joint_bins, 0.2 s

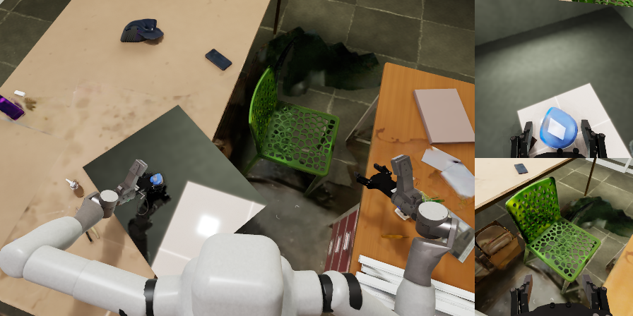R joints -40 48 64 -118 36 49 52, 368 -451 267, 77 29 -56, 36 -93 1, 70. L joints 70 110 -20 -94 -78 -10 -13, 443 340 24, 55 -46 -70, -64 -77 0, 69. Camera 20 -2 1192, 40 -1 -91, -3 -100 0

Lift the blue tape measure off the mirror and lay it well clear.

128 128 128 128 128 128 128 255 128 127 128 127 129 129 128 253
